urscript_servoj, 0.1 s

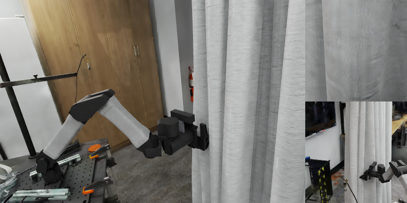R joints -17 138 83 53 -42 -2, 612 -64 90, 90 43 -2, 43 -90 0, 65. Camera 333 -625 470, 16 94 -32, 97 -21 -15
servoj([-0.2899, 2.4108, 1.4488, 0.9303, -0.7370, -0.0283])
rq_move(31)

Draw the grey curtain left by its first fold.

servoj([-0.3121, 2.4392, 1.5041, 0.9098, -0.7770, -0.0060])
rq_move(164)
